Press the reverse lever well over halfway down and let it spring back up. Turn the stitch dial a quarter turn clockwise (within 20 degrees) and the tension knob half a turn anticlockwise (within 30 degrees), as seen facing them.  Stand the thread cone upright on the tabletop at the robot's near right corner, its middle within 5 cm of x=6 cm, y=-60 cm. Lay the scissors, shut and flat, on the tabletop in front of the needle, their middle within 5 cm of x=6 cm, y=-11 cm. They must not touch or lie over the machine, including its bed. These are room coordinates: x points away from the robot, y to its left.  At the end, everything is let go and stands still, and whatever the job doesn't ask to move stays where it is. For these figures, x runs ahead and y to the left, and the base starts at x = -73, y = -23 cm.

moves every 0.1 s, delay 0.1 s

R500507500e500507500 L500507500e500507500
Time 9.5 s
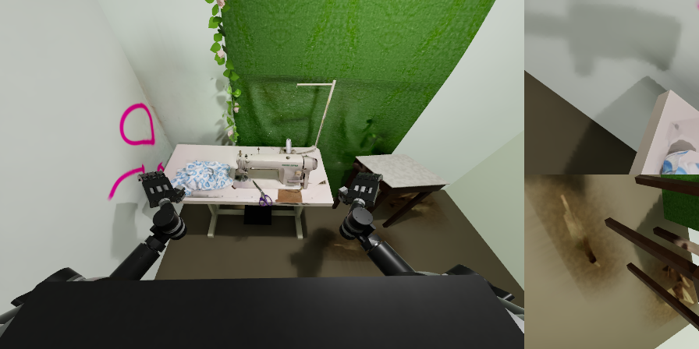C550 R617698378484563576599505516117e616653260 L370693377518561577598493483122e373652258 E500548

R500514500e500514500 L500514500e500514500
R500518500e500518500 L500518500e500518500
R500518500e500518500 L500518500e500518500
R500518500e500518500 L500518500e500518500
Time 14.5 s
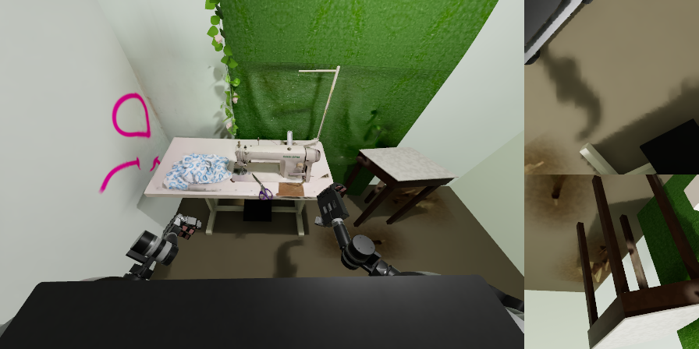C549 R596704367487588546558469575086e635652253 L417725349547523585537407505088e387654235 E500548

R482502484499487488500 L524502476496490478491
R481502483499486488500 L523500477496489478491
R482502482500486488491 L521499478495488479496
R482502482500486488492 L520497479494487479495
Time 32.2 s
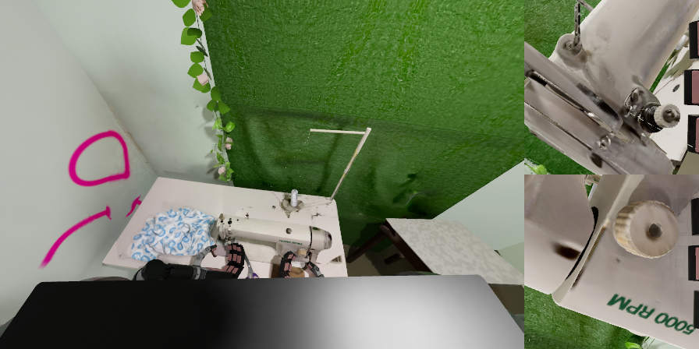C549 R544719306489580559418459540061e647651223 L451716321481576562402491481059e409651213 E500548

R515494499e506494486 L492490502e492502500
R514494498e504494485 L493490502e491502500
R513496498 L494492501
R511497499 L495493501
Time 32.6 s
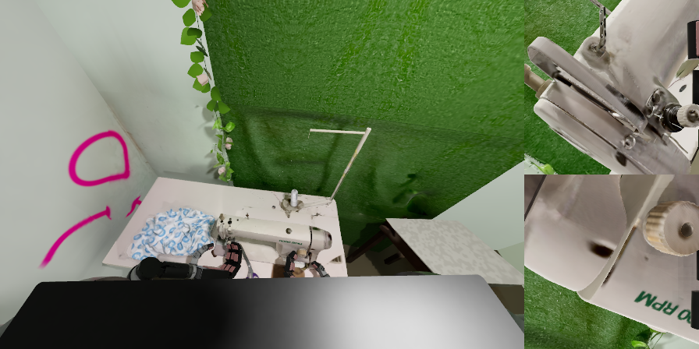C549 R550717306489580559418459540061e650649219 L449712322481576562402491481059e407652213 E500548

R507498499 L496495501
R505499499 L497497501
R503499500 L499498501
R501499500 L501498501
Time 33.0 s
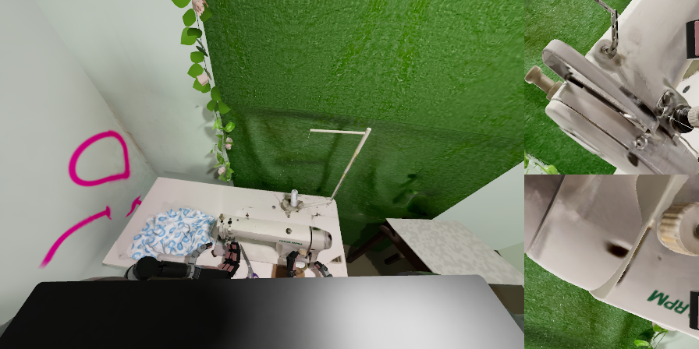C549 R552716305489580559418459540062e652648219 L448711322481576563402491481059e406652212 E500548

R500498500 L502497501
R500497500 L503496500
R499496500 L503496500
R499496501 L504497500
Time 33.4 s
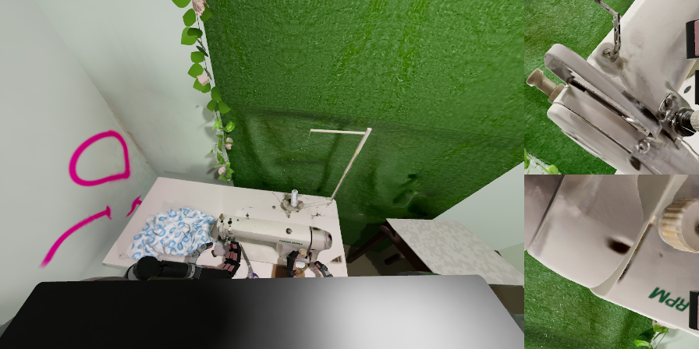C549 R552715305489580559418459541061e652647218 L448710322481576562402491481059e407652212 E500548

R499496501 L504497500
R499496500e497500495 L504496500
R499496500e497500495 L504496500
R499496500 L504497500
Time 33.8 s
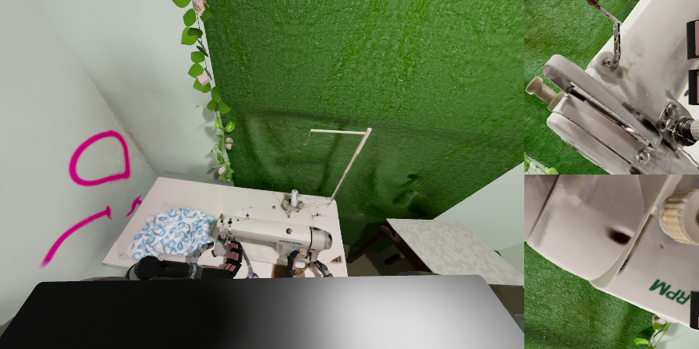C549 R551713306489580559418459540061e651647217 L450709321481576562402491481059e408651212 E500548

R499496501 L504497500
R499496501 L504496500
R499496501 L504496500e497501500
R499496500 L504497500e496501500
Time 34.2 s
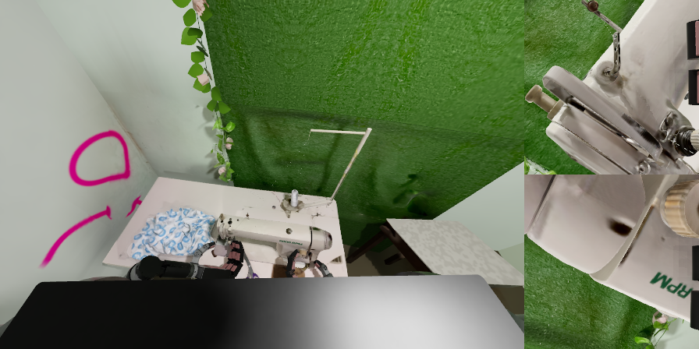C549 R551712306489580559418459541061e651647217 L452708321481576562402491481059e409651212 E500548

R499497500 L503497501
R500497500 L502497501
R500498501 L501498501
hold
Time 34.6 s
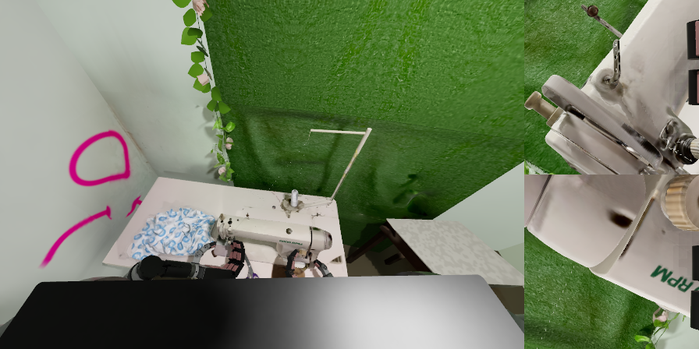C549 R550711306489580559418459540061e651647216 L453707321481576562402491481059e408651212 E500548

R496502501 L502502500
R492504502 L504506500
R488505502 L506509499
R485506502 L508510499
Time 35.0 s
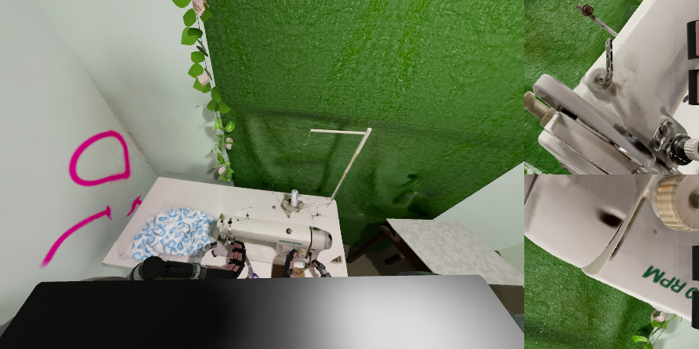C549 R548712306489580559418459540061e649649217 L454709321481576563402491481059e408651212 E500548

R487505502 L507508499
R490504502 L505506499
R495502501 L502503500
Le495501501
